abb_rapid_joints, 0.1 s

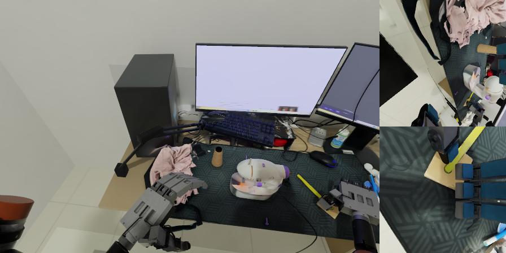R joints 101 -58 27 75 -63 -77 -59, 475 -561 8, 0 -1 -100, -44 90 -1, 7, tips -99 -73 131, -83 -87 117, -58 -102 112, -34 -118 109. L joints -121 -86 13 105 70 -70 72, 344 23 155, 0 -42 -91, 99 -10 5, 145, tips -105 36 147, -158 206 126, -127 222 126, -95 235 127. Torso joints 525. Base. Camera 128 1 744, 75 1 -66, 0 -100 -1
T_ROB_R: MoveAbsJ [100.8,-57.7,26.7,75.2,-63.1,-77.1,-59.1], vmax, fine, tool0;
T_ROB_R: g_MoveTo 6.8;
T_ROB_R: Set_thumb [-98.6,-72.6,130.6];
T_ROB_R: Set_index [-83.2,-86.7,116.8];
T_ROB_R: Set_middle [-58.1,-102.1,111.8];
T_ROB_R: Set_ring [-33.6,-118.4,109.0];
T_ROB_L: MoveAbsJ [-120.9,-86.1,13.1,104.7,69.8,-69.8,71.6], vmax, fine, tool0;
T_ROB_L: g_MoveTo 144.8;
T_ROB_L: Set_thumb [-104.5,35.9,147.0];
T_ROB_L: Set_index [-157.6,205.6,126.2];
T_ROB_L: Set_middle [-126.9,221.7,126.2];
T_ROB_L: Set_ring [-94.7,234.7,126.7];
Set_torso [525.1];
Set_base [0.0,0.0,0.0];

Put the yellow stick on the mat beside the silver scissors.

T_ROB_R: MoveAbsJ [102.4,-57.6,26.3,74.2,-62.8,-75.0,-58.9], vmax, fine, tool0;
T_ROB_R: g_MoveTo 8.4;
T_ROB_R: Set_thumb [-97.9,-72.7,130.5];
T_ROB_R: Set_index [-83.2,-86.6,116.7];
T_ROB_R: Set_middle [-58.0,-101.9,111.6];
T_ROB_L: g_MoveTo 144.5;
T_ROB_L: Set_thumb [-104.4,35.7,147.1];
T_ROB_L: Set_middle [-126.9,221.6,126.2];
T_ROB_L: Set_ring [-94.6,234.5,126.8];
